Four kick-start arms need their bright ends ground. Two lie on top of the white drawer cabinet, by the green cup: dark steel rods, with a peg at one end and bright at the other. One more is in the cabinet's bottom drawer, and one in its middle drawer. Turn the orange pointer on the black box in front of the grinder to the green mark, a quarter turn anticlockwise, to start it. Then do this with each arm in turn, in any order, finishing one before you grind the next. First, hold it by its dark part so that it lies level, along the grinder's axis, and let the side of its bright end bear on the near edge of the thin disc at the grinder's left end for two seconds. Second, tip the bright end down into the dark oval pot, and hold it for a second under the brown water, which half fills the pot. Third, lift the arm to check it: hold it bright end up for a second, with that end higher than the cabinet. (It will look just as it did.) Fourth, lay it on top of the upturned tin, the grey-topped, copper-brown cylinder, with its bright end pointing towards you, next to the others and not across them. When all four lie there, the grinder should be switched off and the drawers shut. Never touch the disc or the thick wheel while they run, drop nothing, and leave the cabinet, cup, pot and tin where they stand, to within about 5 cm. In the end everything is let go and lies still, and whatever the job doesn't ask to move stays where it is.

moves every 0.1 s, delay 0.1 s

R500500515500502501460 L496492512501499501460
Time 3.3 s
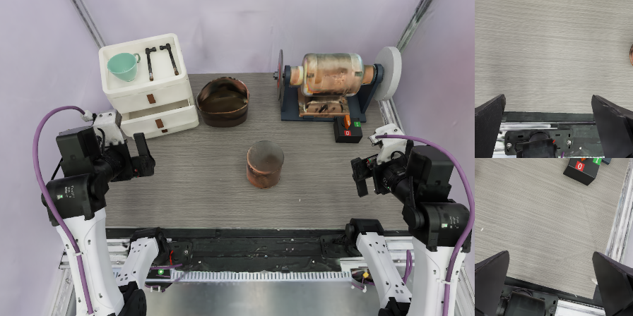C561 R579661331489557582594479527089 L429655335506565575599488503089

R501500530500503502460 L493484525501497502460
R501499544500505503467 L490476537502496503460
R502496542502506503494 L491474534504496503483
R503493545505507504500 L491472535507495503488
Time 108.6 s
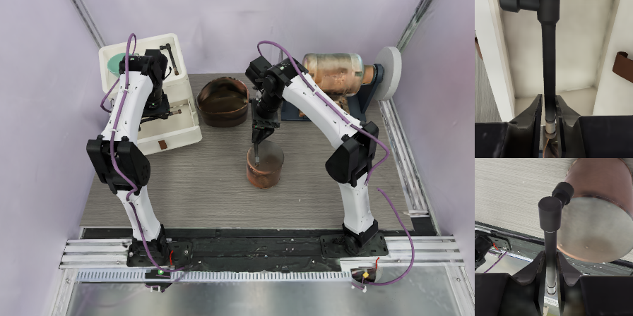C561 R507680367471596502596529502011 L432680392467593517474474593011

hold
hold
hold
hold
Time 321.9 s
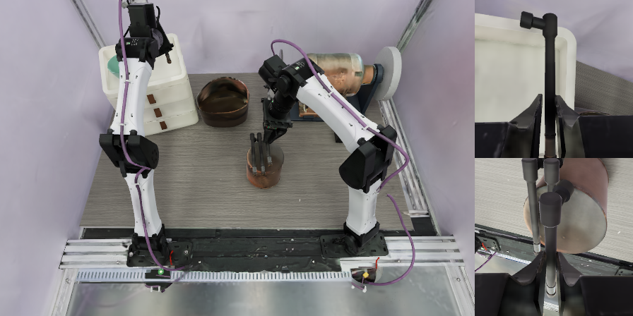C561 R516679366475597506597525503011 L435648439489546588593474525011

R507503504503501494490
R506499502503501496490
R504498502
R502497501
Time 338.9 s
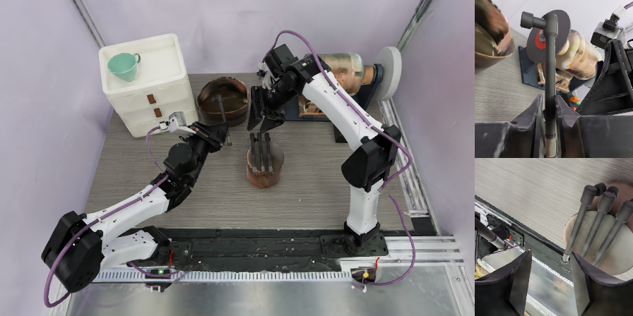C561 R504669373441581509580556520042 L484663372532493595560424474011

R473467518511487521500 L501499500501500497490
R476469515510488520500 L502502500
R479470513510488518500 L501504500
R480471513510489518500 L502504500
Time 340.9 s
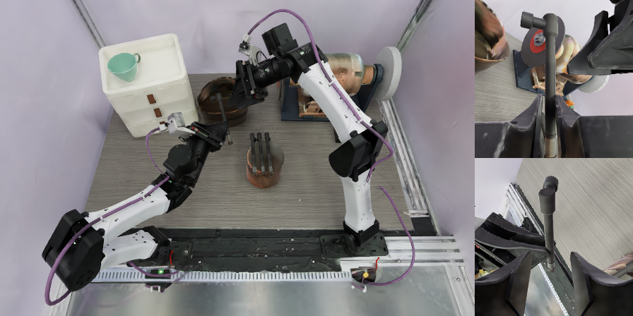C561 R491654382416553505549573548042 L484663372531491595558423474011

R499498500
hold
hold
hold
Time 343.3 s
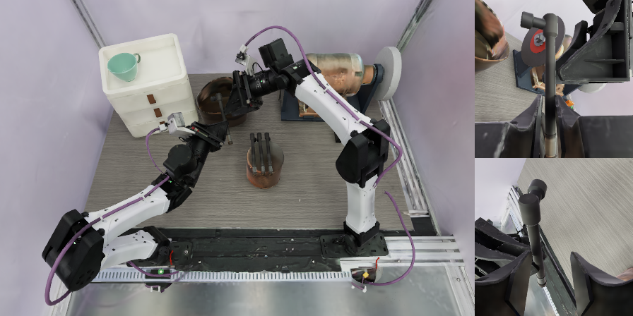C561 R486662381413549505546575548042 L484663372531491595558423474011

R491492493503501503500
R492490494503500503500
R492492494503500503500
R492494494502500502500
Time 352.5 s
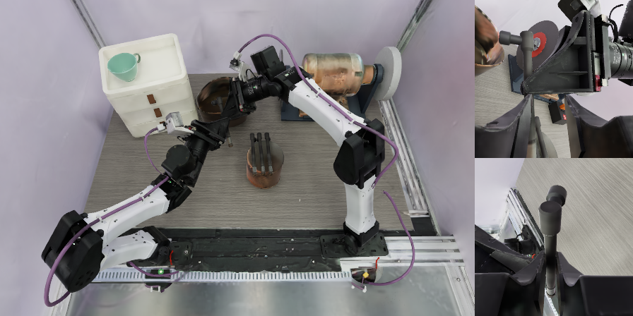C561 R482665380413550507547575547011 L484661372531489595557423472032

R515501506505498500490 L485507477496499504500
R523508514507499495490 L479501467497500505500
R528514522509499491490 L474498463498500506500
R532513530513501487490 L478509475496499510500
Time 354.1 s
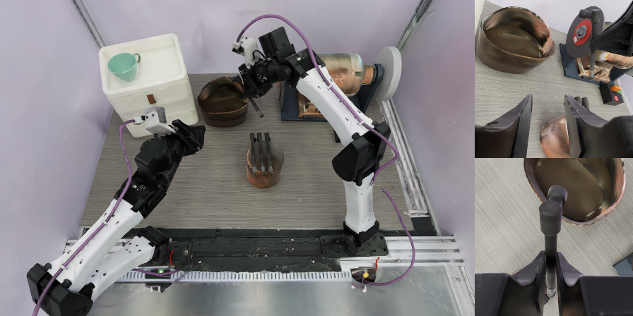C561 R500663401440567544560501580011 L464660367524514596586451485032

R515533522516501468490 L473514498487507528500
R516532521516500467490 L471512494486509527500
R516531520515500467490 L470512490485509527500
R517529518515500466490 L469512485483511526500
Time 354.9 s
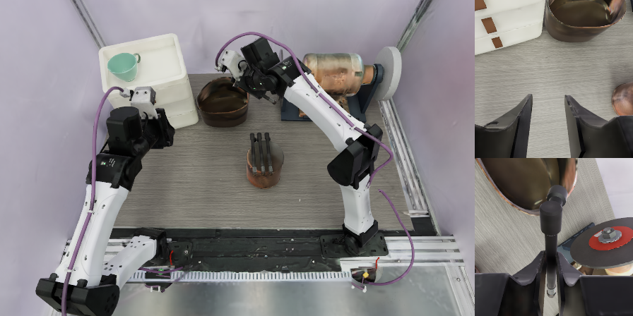C561 R505664405465569564544452576011 L441660363516550585599490487032

R518522517513503465490 L471498465481514514500
R515520516511503471490 L481499472486512510500
R514526518511504471490 L493503480490511506500
R512532519511504471490 L504509486493509502500
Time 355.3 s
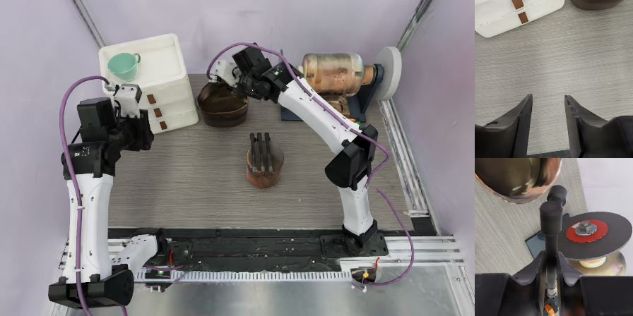C561 R506664407476567570531437571011 L430657356514562577599499483032

R512544522510504470490 L506508492496507500500
R510549523509504472490 L506504496498505500500
R509547522508505476490 L505502499500504500500
R509545520506506478490 L505501499500504500500
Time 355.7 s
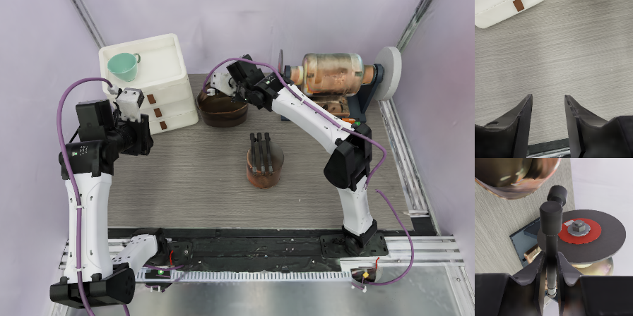C561 R507672410486566574518428567011 L431659354516566574598499479032

R510540516505506480490 L503501500500503499500
R510536513505506482490 L503501500
R510534510504506483490
R511533508503506484490
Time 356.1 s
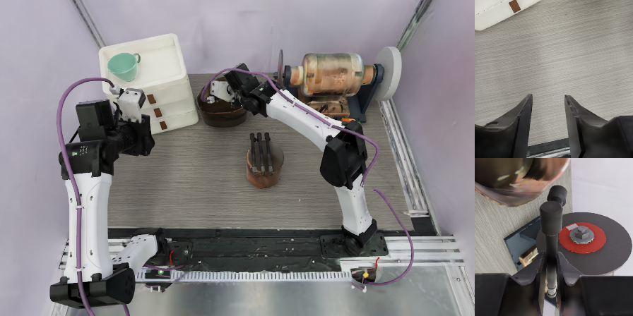C561 R507678413490564576513425565011 L432658354519565573597499476032

R510532508503506484490
R511532507502506484490
R511532506502506484490
R512533505501506484490
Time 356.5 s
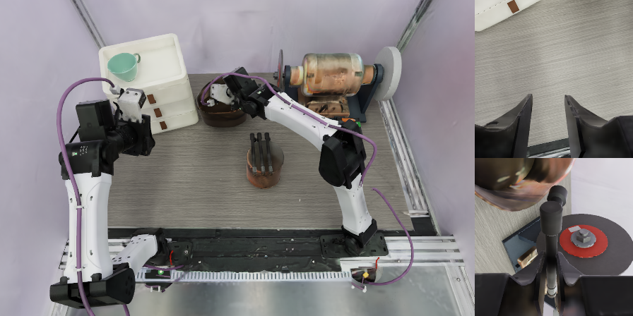C561 R506681414491564577511424564011 L432658354519565573597499476032

R512531504501506484490
R512528504501506485490
R512526504502506485490
R512525503501507486490
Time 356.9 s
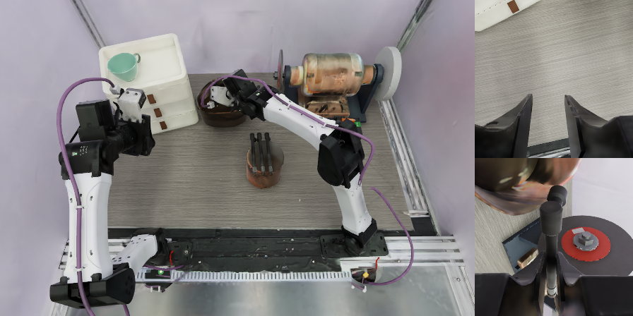C561 R506683414491564577510424564011 L432658354519565573597499476032

R513524502501507486490
R513524502501507486490
R512521502501506487490
R512513501501506490490
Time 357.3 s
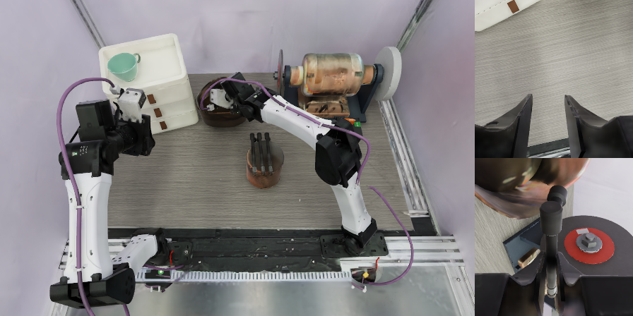C561 R506688415496565576506424565011 L432658354519565573597499476032

R512502501503505493490
R511493502504505496490
R509491501503504497490
R506491501502502499490
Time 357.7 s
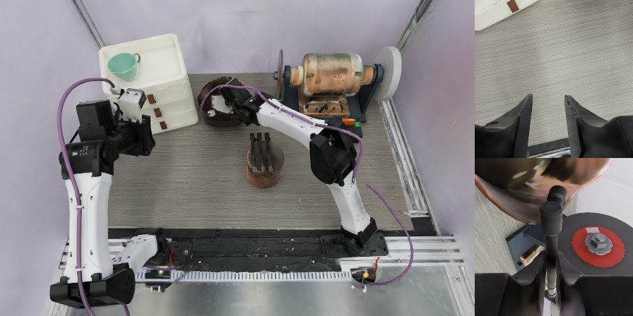C561 R509691415503564577503423564011 L432659354519566573597498476032

R503493500
R502494500
R501494500
R501495500
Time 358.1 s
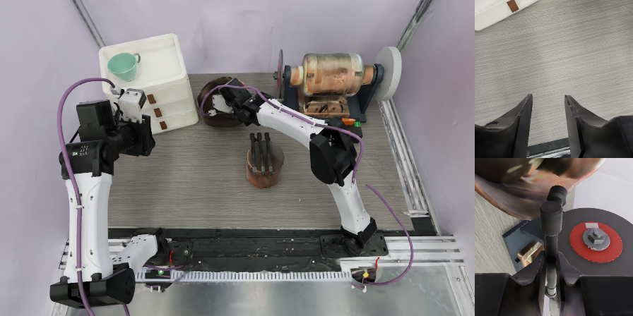C561 R509690415504563577503423563011 L432659354519566573597498476032

R501495500
R500495499
R501495500
R500495500
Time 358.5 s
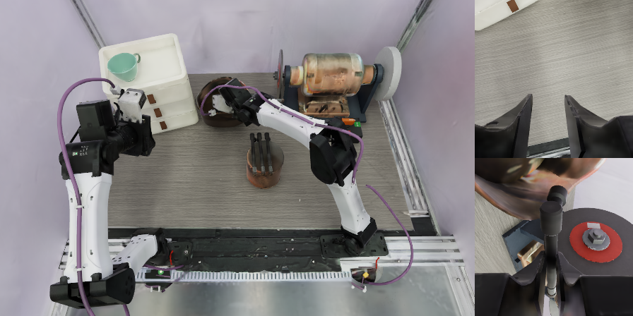C561 R509690415504563577503423563011 L432659354519566573597498476032

R500495500
R500495499
R500495500
R500495500
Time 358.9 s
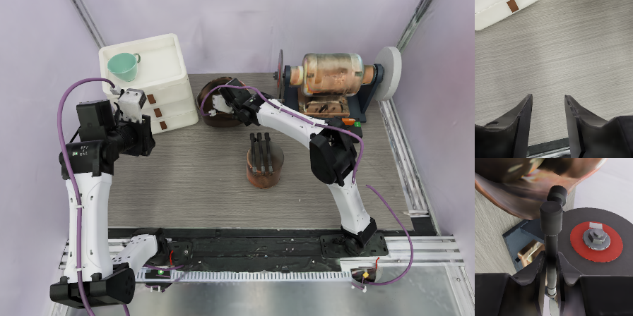C561 R509690415504564577503423564011 L432659354519566573597498476032

R499495500
R499495500
R498496500
R499498500
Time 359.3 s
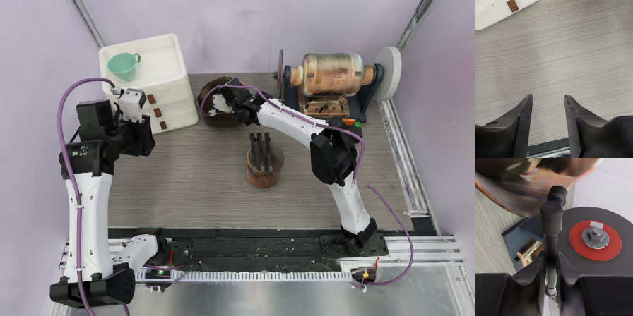C561 R510689415504563577503423563011 L432659354519566573597498476032

hold
hold
hold
hold
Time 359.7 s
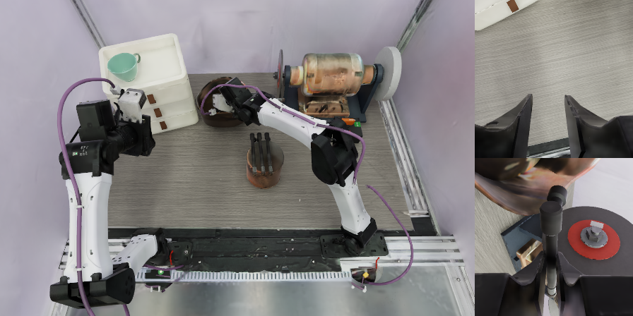C561 R509689415503563577503423563011 L432659354519566573597498476032

hold
hold
hold
hold
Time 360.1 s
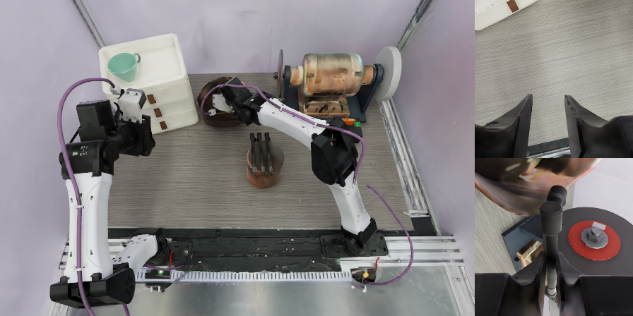C561 R509689415503564577503423563011 L432659354519566573597498476032

hold
hold
hold
hold
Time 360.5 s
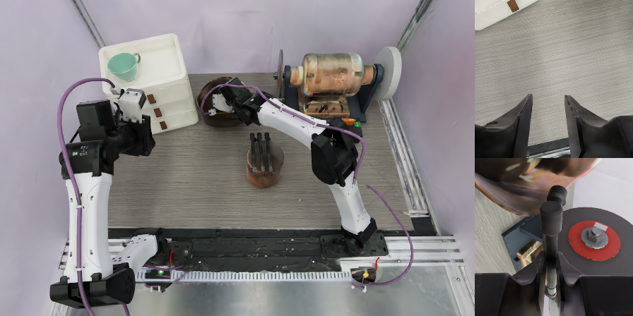C561 R509689415503564577503423563011 L432659354519566573597498476032

hold
hold
hold
hold
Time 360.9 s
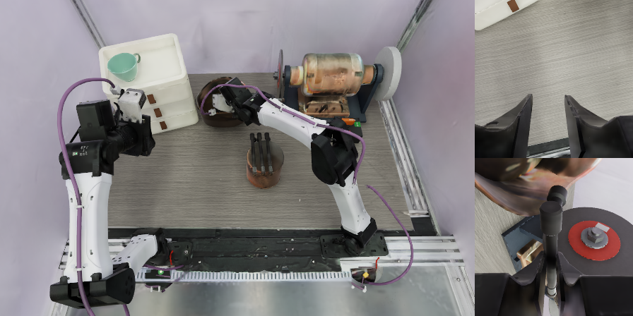C561 R509689415503564577503423563011 L432659354519566573597498476032

hold
hold
hold
hold
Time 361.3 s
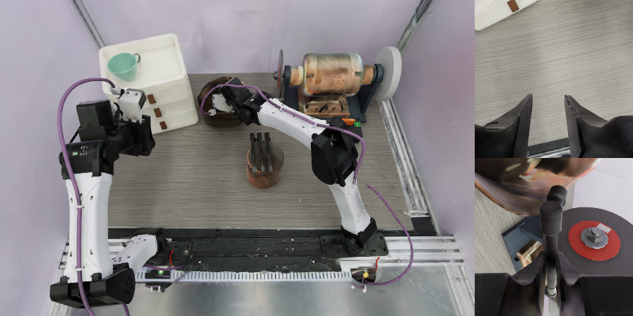C561 R509689415503564577503423563011 L432659354519566573597498476032

hold
hold
hold
hold
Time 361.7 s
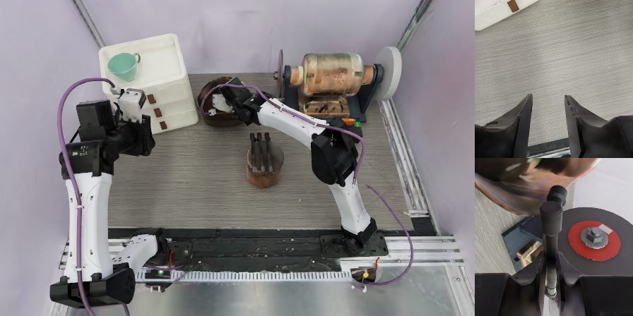C561 R509689415503563577503423563011 L432659354519566573597499476032

hold
hold
hold
hold
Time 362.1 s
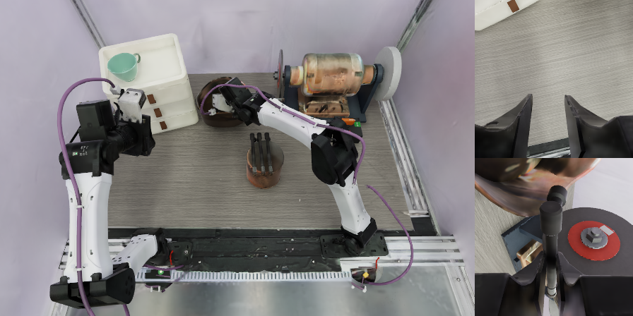C561 R509689415503563577503423563011 L432659354519566573597499476032

hold
hold
hold
hold
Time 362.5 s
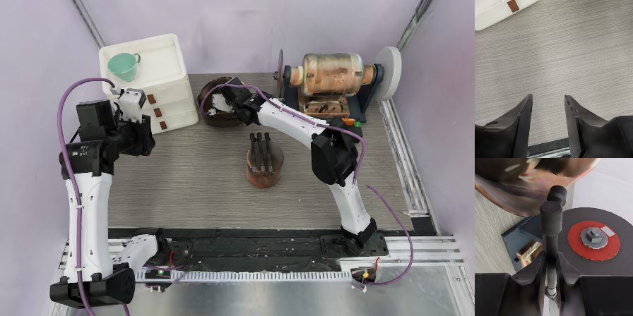C561 R509689415503563577503423563011 L432659354519566573597499476032

hold
hold
hold
hold
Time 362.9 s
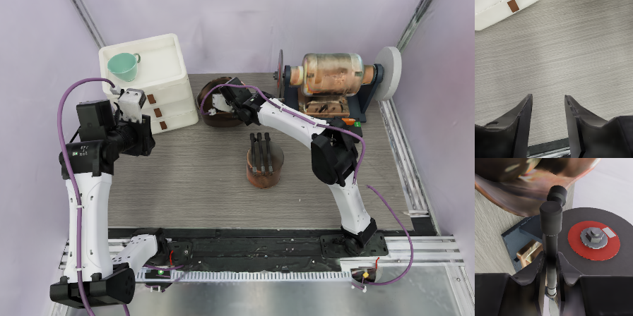C561 R509689415503563577503423563011 L432659354519566573597499476032

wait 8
R500499505
R500499509
R500498511
R499498510
R499498513
R499501514500500500490
R499503514
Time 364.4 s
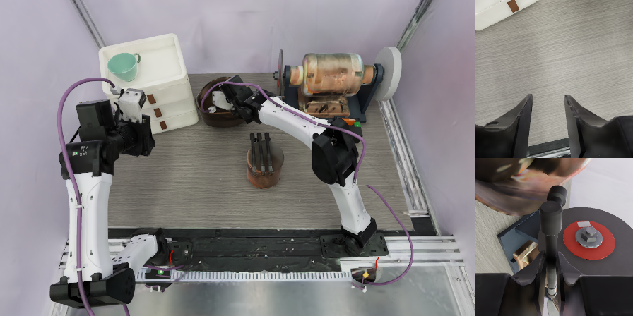C561 R509686416502562579504422562011 L432659354519566573597499476032

R499507513
R498511513
R497513512
R497515510497500498490
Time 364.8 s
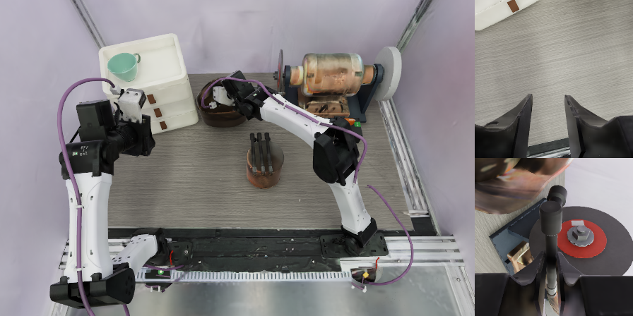C561 R510683418501560580506420560011 L432659354519566573597499476032

R497517508496500498490
R498518507496500498490
R498518507496500498490
R498518506496500498490
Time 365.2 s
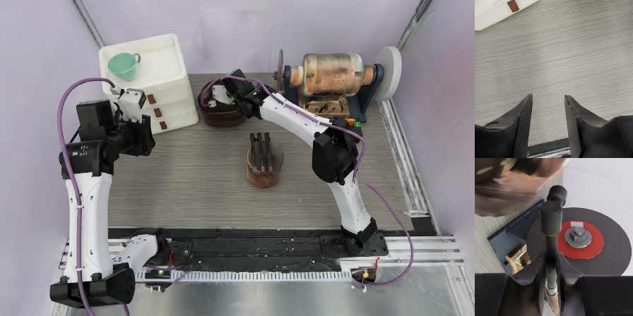C561 R509684419501561579506421561011 L432659354519566573597499476032

R499517505497500498490
R500513502497500498490
R500506500
R499501501
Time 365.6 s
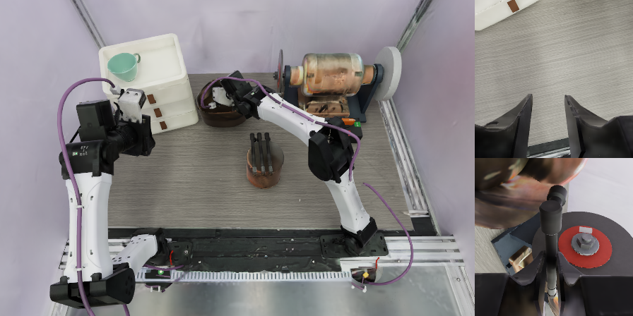C561 R509688420503563577504423563011 L432659354519566573597499476032

R499498501
R500497501
R500497501
R500497501
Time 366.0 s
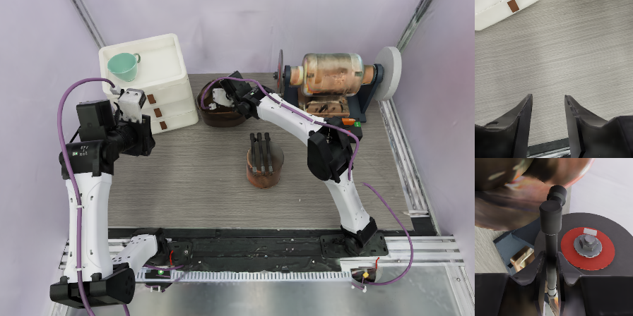C561 R509689420503564577504423564011 L432659354519566573597499476032

R500497501
R500497501
R500497501
R500497501
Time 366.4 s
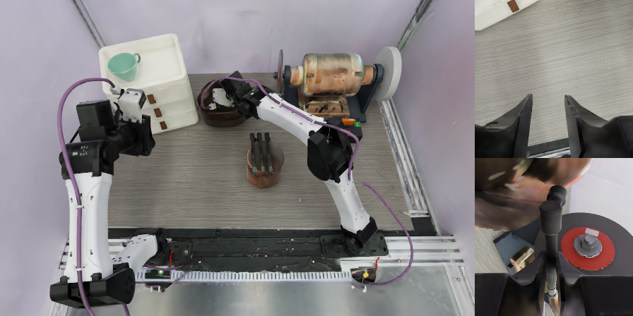C561 R509689420503564577504423564011 L432659354519566573597499476032

R500497501
R500497501
R499497501
R500497501
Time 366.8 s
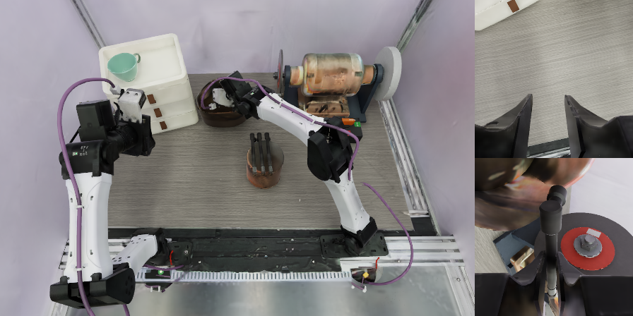C561 R509689420503564577504423564011 L432659354519566573597499476032

R500497501
R500497501
R500498501
R500498501
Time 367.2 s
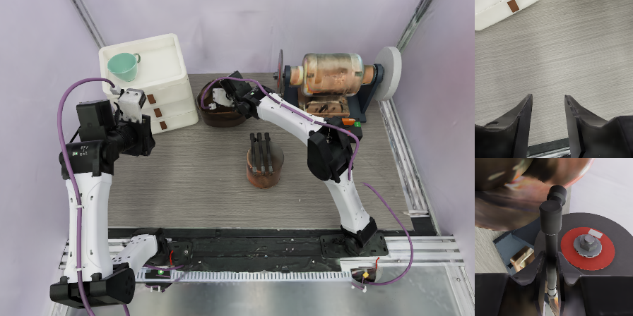C561 R509689420503564577504423564011 L432659354519566573597499476032

R500498501
R500498501
R500498501
R499498501
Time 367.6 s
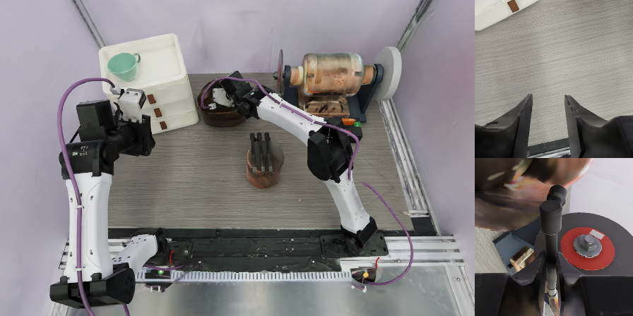C561 R509689420503564577504423564011 L432659354519566573597499476032

R500498501
R500498500
R500498500
hold
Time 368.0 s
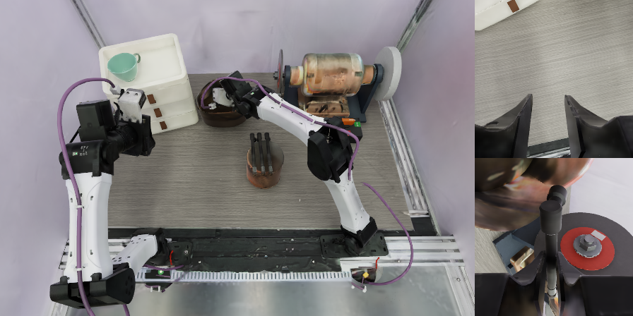C561 R509689420503564577504423564011 L432659354519566573597499476032

R500498500
hold
hold
hold
